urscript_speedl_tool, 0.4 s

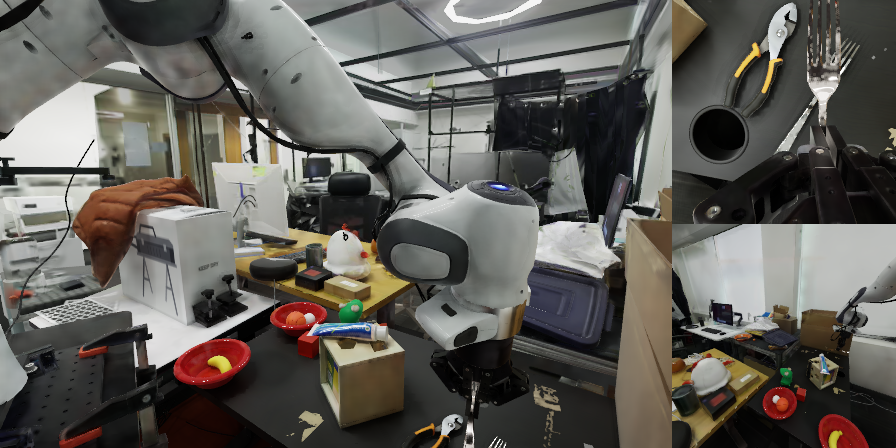R 200 370 432, 6 97 22, 90 4 -43, 7. Camera 519, 0 19 98, 100 2 0

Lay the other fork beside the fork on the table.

speedl(in_tool([-0.056, 0.075, 0.111, 0.07, 0.09, 0.67]), a=5)
rq_move(255)
